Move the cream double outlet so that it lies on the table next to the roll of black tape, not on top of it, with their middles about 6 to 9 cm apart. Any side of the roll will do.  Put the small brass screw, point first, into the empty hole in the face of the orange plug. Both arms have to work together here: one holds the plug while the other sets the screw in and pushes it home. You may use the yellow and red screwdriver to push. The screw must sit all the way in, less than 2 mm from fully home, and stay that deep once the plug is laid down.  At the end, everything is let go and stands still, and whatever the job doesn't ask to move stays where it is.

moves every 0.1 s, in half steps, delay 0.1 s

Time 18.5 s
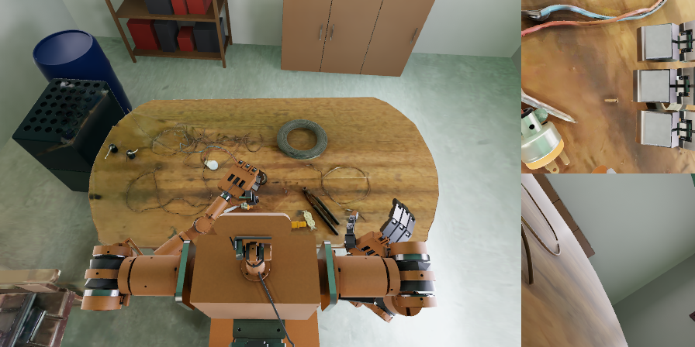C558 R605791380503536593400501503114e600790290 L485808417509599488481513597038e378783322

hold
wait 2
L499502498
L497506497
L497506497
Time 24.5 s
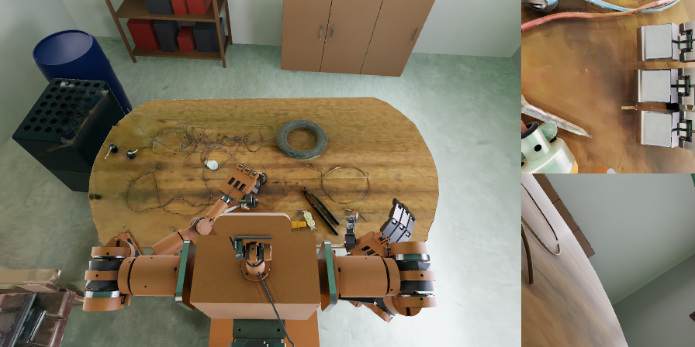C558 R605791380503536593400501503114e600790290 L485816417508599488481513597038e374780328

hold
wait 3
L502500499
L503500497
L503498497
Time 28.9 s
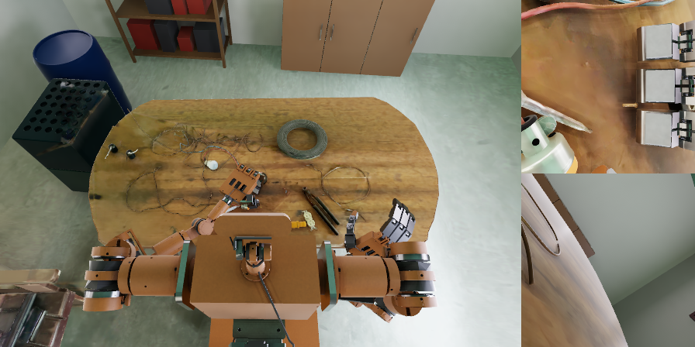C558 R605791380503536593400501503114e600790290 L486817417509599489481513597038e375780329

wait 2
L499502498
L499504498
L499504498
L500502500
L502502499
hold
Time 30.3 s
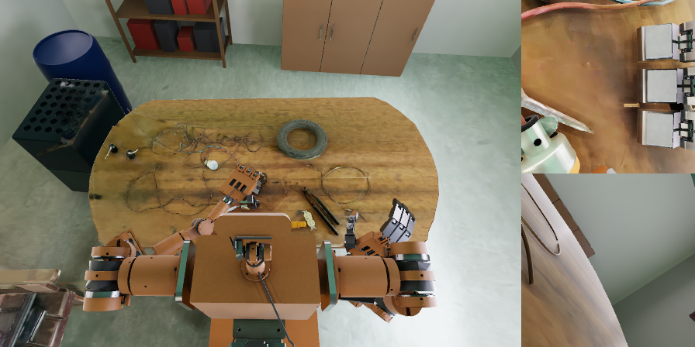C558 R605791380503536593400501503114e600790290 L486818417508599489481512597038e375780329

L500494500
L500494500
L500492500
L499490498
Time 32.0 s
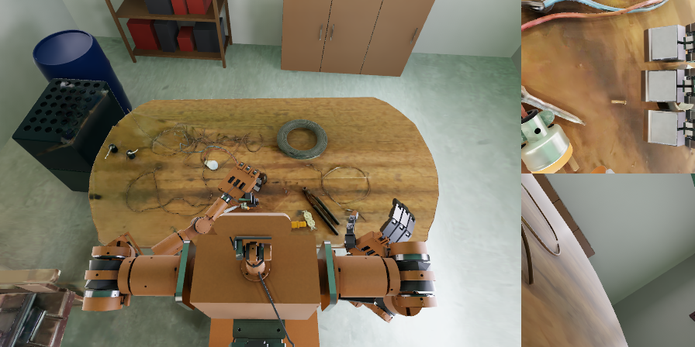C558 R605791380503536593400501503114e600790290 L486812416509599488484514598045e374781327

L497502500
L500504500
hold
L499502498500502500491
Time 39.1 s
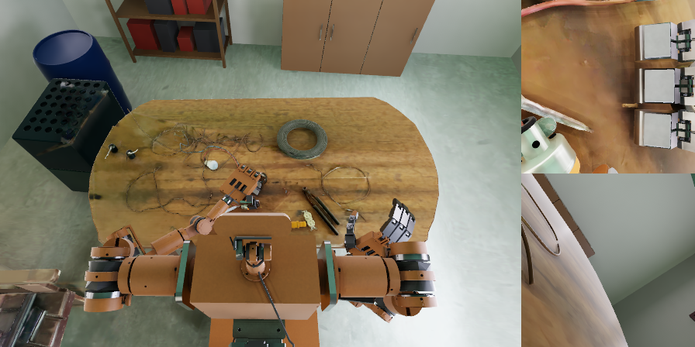C558 R605791380503536593400501503114e600790290 L486818417508599489484512598034e373778332

L500494500
L500494500
L500494500
L500494500
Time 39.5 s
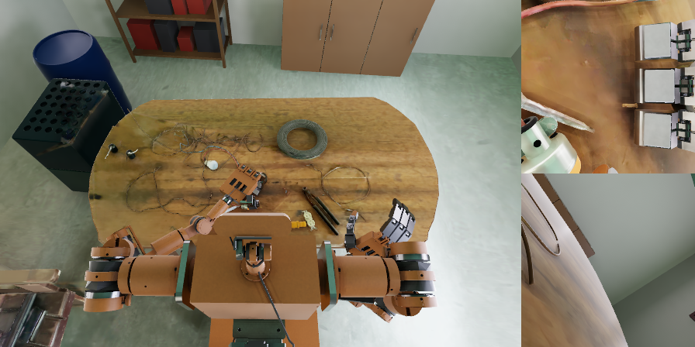C558 R605791380503536593400501503114e600790290 L487818416507599488485513598035e373779331

L500494500
L500492500
L502488499
L502484499
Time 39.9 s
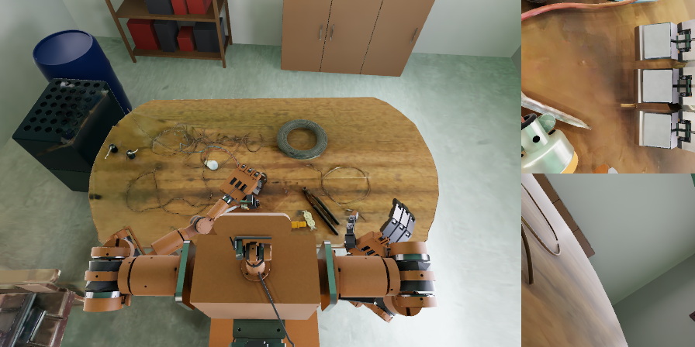C558 R605791380503536593400501503114e600790290 L486816416507599488485513598035e373779330

L499480498
L500476500
L502486499
hold
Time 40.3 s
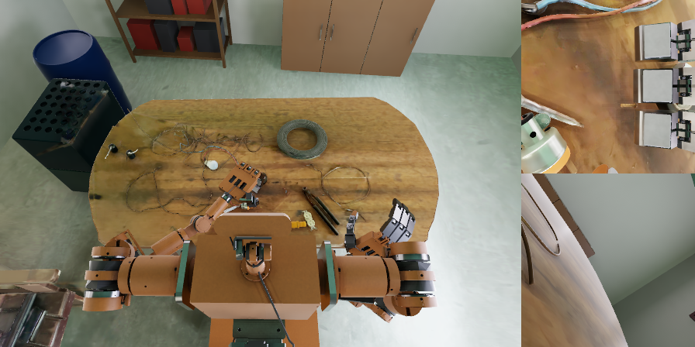C558 R605791380503536593400501503114e600790290 L486811416507599489485512598035e374780328

hold
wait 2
R495498504496498501500 L497488500497502503500
R491498508491498502500 L496476501494506505500
R489498509490498504500 L499476496491508502500
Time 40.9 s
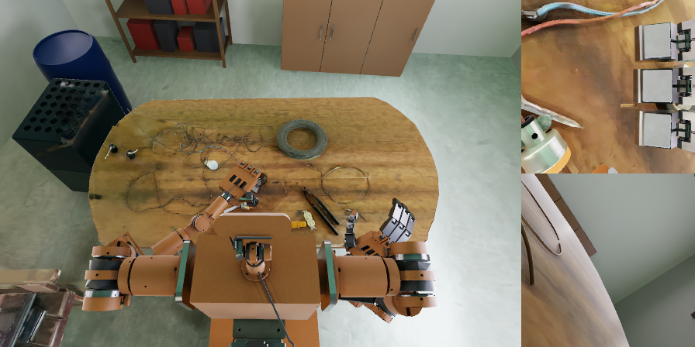C558 R604791381503538592400500503114e601790289 L485811416504599487485513598035e377782325

R488498508490498504500 L502466499493506498500
R493498504494498502500 L500484494493504501500e606524427
R494498505494498502500 L495490497492504509500e597512453
R491498508490498504500 L496484495492506509500
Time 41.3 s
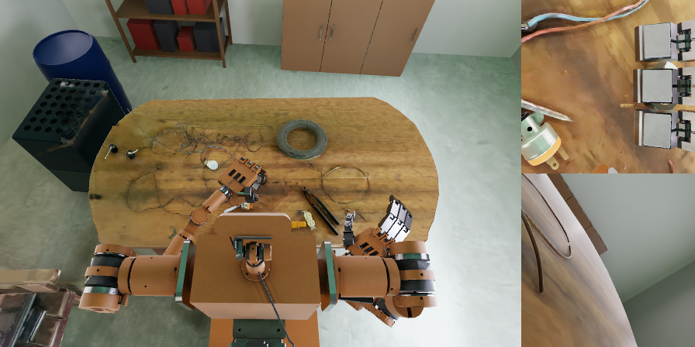C558 R602791382501544590400498502114e602789287 L486804416504598482490518598035e393787313

R492498507491498502500 L494486502495504507500
R489498509489496502491 L490486501494510505500
R483498514483496504491 L483482502495516507500
R479496515481494506500 L480480504494518508500
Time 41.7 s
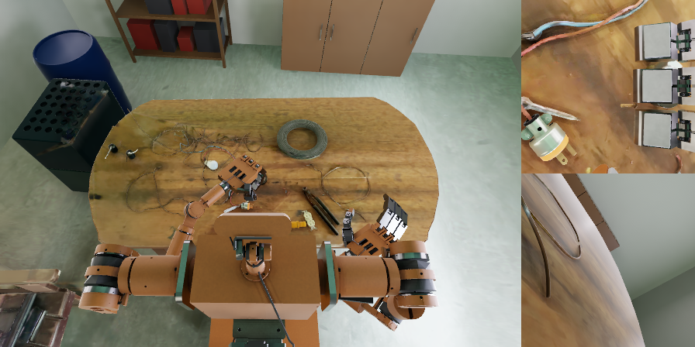C558 R599790385497553585400495500107e603788283 L483802416496597477496523597035e400787315

R484496512485496505500 L483482504495514507500
R484496512485496505500 L480484504497514505500
R481496514483496504500 L477484504495518504500
R479496515481494506500 L477484504497520503500
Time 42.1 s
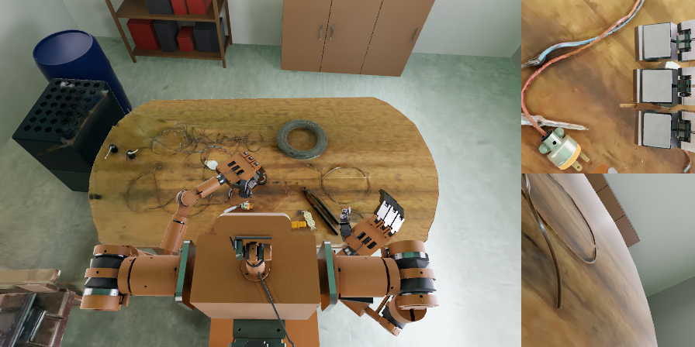C558 R595789388493563578400492497105e604788279 L479797416490596474507527596035e395785325

R485498513484496506500 L480486504500516503500
R485498513485496505493 L480488501498518501500
R482496516484496506493 L476486502499520498500
R479496515481494506500 L474484504500520497500e485486532
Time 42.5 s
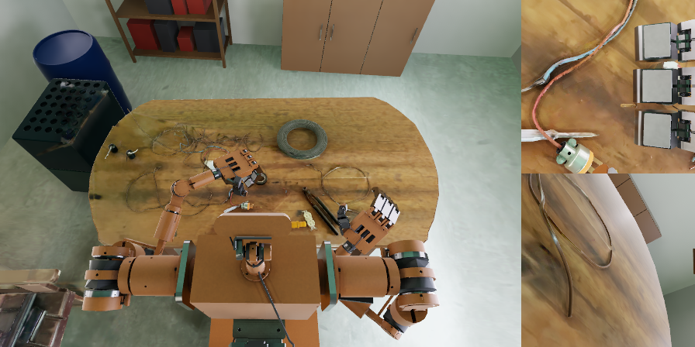C558 R592789390489570570401489496097e604787277 L476795417485596475518527594035e390782332

R484496512485496505500 L481488503500516497500e496490522
R484496512484496506496 L482488500502516496500
R481496514481496506500 L480486499505518493500
R478498517481494506500 L477484498503518492500
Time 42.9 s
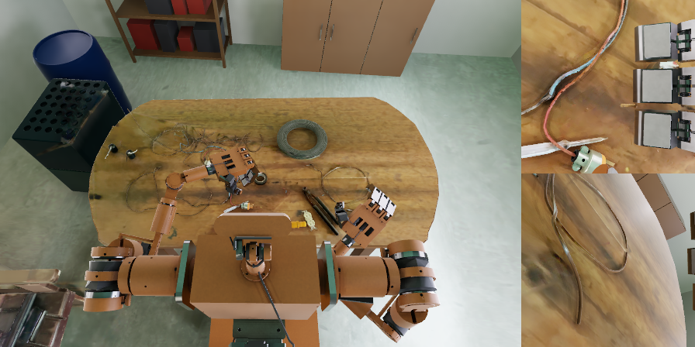C558 R589788393485579560401484495092e603787276 L471793417485596479531525592035e387780338

R482498513485494505500 L482486497502516493500
R481498511487494503500 L483486496505514493500
R479496513484496503500 L481482493506514492500
R478496514483494504500e472500495 L482480492505514490500
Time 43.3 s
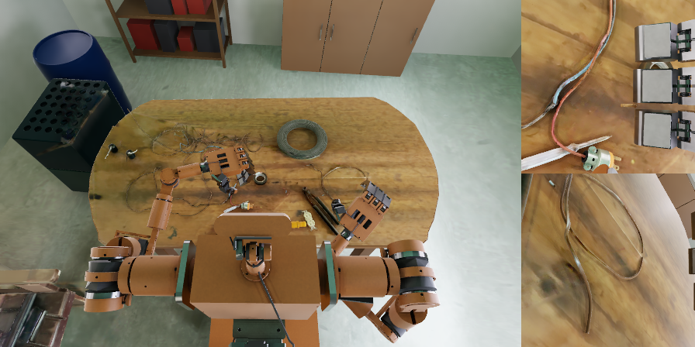C558 R584787396480586548402481494092e600787275 L466789416488598484545520587035e385778341

R478496514484494506500 L482482492506514489500
R478498514485494505493 L482482492506512489500
R476498512484494503493 L481482490506512489500
R475498514484492503500 L481480490506514489500
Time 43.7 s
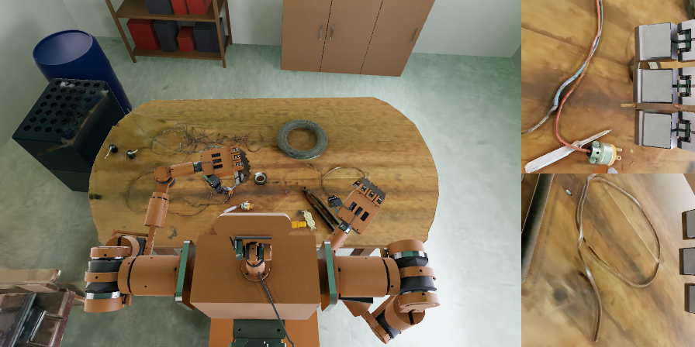C558 R580787398476590537403478492084e595787275 L463786415493599489553512584035e384777342

R475498514484492503500 L482480489506514489500
R485498507491496502500e472498498 L489488494505506493500
R484496509493496504500e470498496 L489488494505506493500
R478498511487494500500 L485484492506510492500
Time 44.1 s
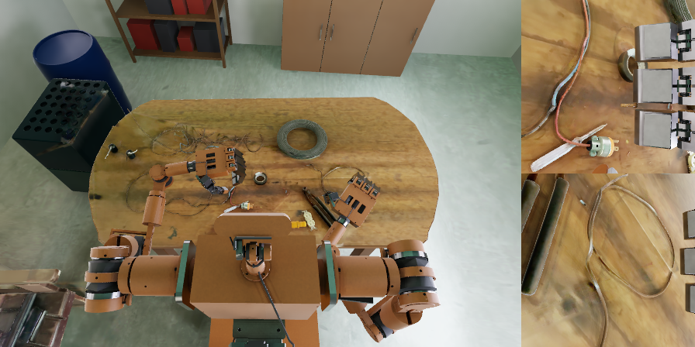C558 R576787401474593527404475491084e590787276 L460782413499600494560505580035e382776344

R472498514486492502500 L484482487506512489500
R472500514486492502500 L482480489508512488500
R482498507491494502500 L488488492505508493500
R482498507491494502493 L489488494505506493500
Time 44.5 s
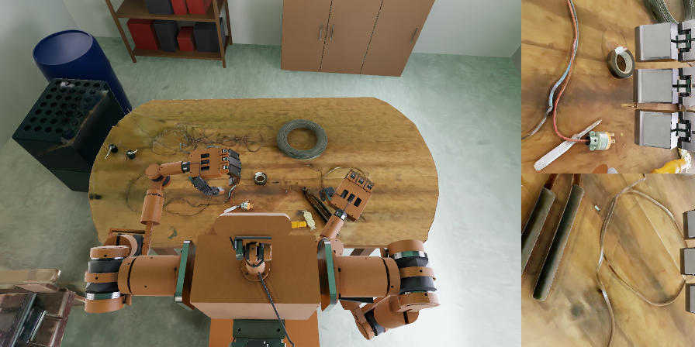C558 R571787403472595516404474488084e583787278 L456779411507600499566497575035e382775345

R477500510489492499493 L487484491505510490500
R471498512487490500500 L485482489506512489500
R472498511487490500500e466496519 L485480489506510489500
R478498508490494501500 L488486492505506493500
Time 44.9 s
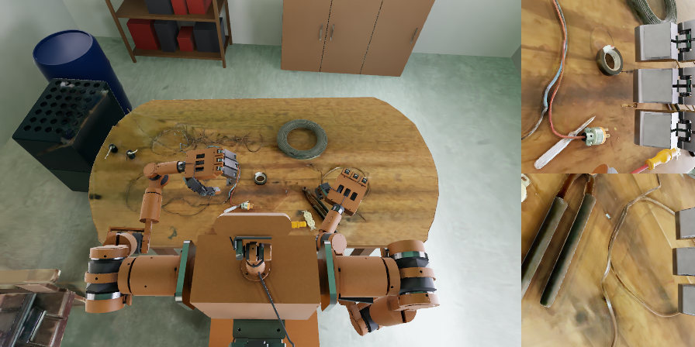C558 R566787405472596504405473485077e578786281 L453775408514599503571488569035e381774347

R478498508493494501500 L489488494506506492500
R475500508490492501500 L488486492506508489500
R471500509489490499500 L487482491505510490500
R469498511490490501500e499506538 L485482489506510492500
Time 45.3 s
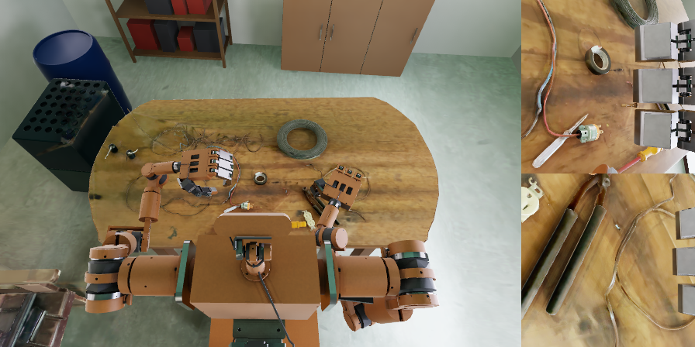C558 R562787406473596497406472482077e574786285 L451773407520598506574481565035e381773348

R471498509490490501500e505506543 L487482491508510491500
R484500506494494500500 L492492494503506495500
R483500504497496500494 L493492495503504495500
R477502504494492500494 L492488494505506493500
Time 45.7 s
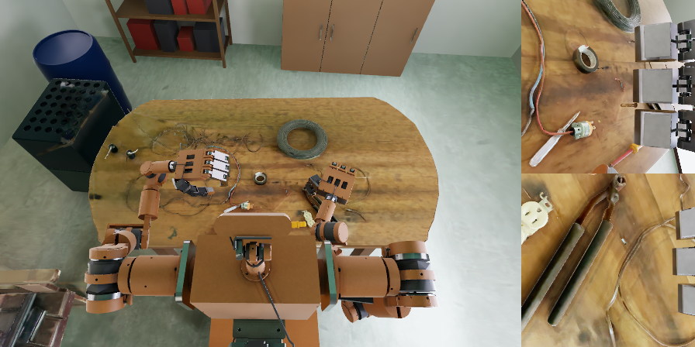C558 R557787408474596489407472478069e574787292 L448770405526596508576474559035e381772350

R471502506493490501500e508504530 L489486491505506493500
R468502506494490500500e512504535 L488486492506506492500
R473500505494490500500 L489488494505508490500
R473500505494490500500 L491488492503508492500
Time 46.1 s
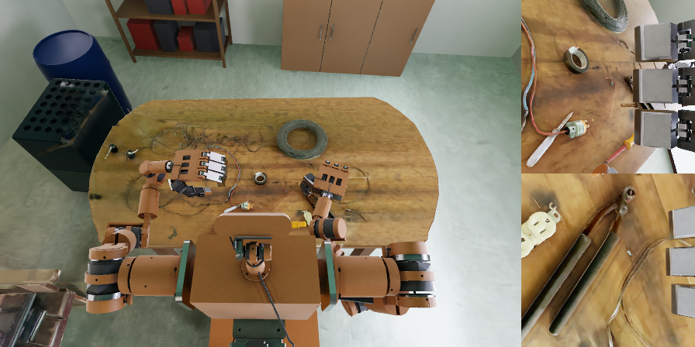C558 R551787409475595483408471473070e574787296 L446768404531594510577469555035e381771351

R481500503497494500500 L493490495503504495500
R480500501497494500500e512502524 L493490495505504496500
R476502502496492498500e515504529 L492490494505506493500
R471502504497490500500 L491488492505506493500
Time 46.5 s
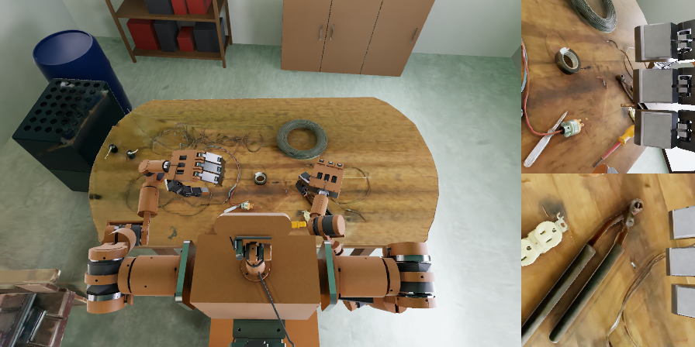C558 R546787410476595479410470468070e574787300 L444765402537592512578463550035e381769353

R471502504497490500500 L491488492505506493500
R471502504497490500500 L489488494505506493500
R473504502497490500500 L489488494505508493500
R473502502499490498500e512502526 L492488494505508493500
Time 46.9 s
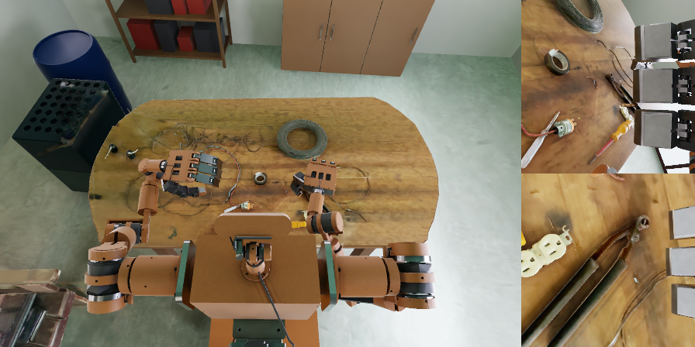C558 R541788410478594475412470464070e575787303 L442763401541590513578458546035e381768354

R483500502e517502525 L496492495502504496500
R483500502500494500495 L495494497502502496500
R474504501499492498495 L492490494505504493500
R472504501499490498500 L491488492505506493500
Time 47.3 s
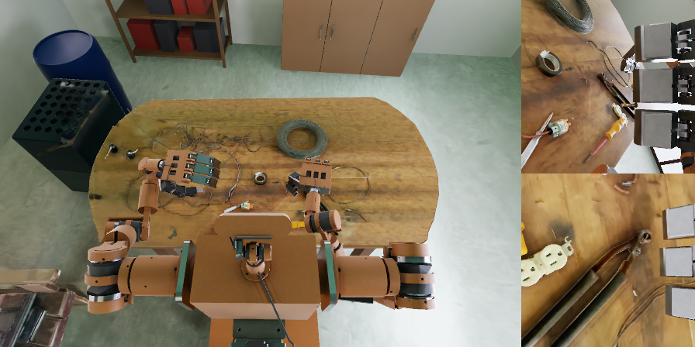C558 R536789410481594473414470458064e576787307 L440761399546588514578453541035e382767356

R472502501500490500500 L490488495505506493500
R472502501500490500500e511500519 L492490494505506493500
R473502502500490500500e514500522 L491490492505506493500
R472502501500490500500 L492488494505506493500
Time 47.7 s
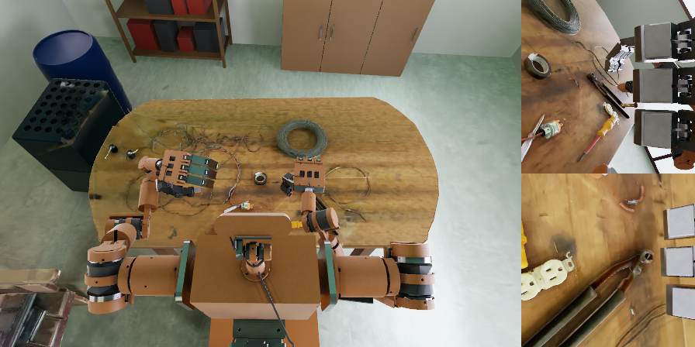C558 R530789411483594472417470452064e577787309 L439759398550585514577449537035e382765358

R482504500499494498500 L495492497503506495500
R479502500500492500500 L493492495503506495500
R474502501502490499500 L492488494503506495500
R472504501502490499500 L492488494503506495500
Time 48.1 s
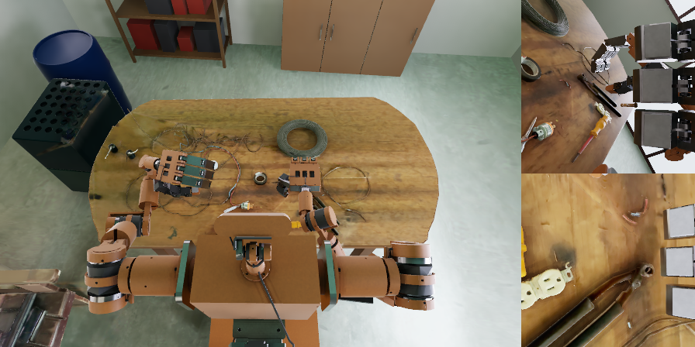C558 R525790411485594470421471447064e578787312 L437756397555582514576444532035e383763360

R473504499500492500500e510500518 L492490494505506493500
R472504498500490500500e513498521 L491490492505506493500e488492505
R473502499502490499500 L489488494505506493500e485490505
R472502501502490499500 L488488495505506493500
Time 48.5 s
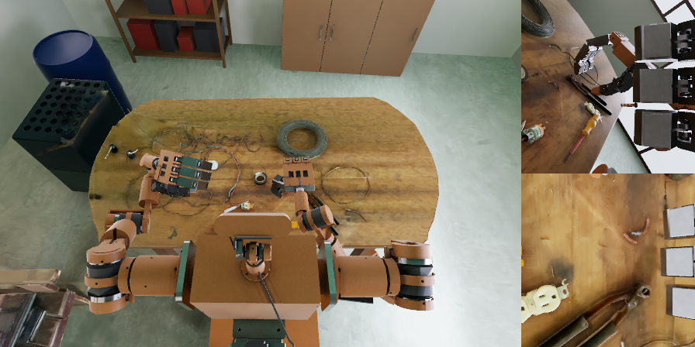C558 R519791411488595470424471441064e579787315 L435754395560579514575439526035e382762361

R479502500500492500500 L493492495503504495500
R479504500500492500500 L497496497
R476504500502492499500
R473504499503492500500
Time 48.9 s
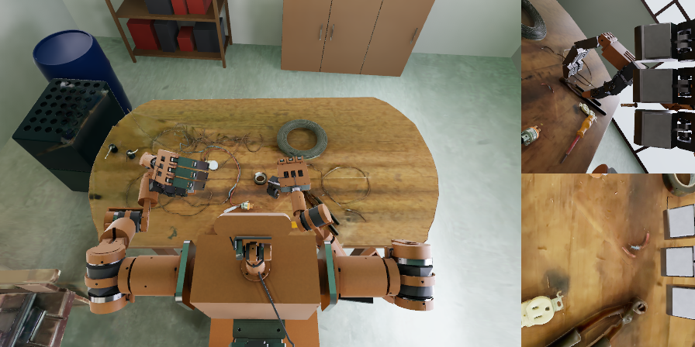C558 R515791411490595470427472437064e579787316 L434753395562577514574437524035e382761362

R473504499503492500500
R472504498502490499500e510498521
R472506498502490499500e510496523
R472506498502490499500
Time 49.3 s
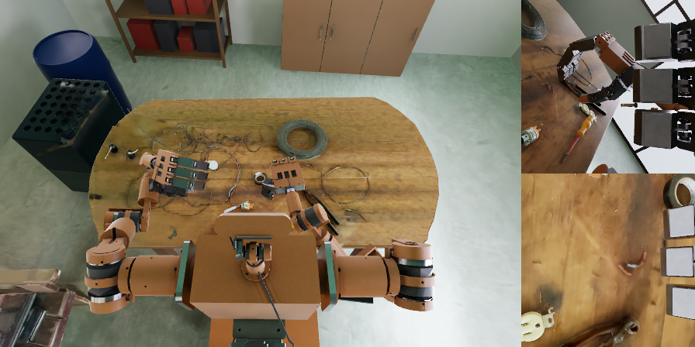C558 R508792410492595471432473432064e580786318 L434753395562577514574437524035e382761362

R479504500502494499500
R479504500503494500495
R476506497504492499495
R473506497504492499500
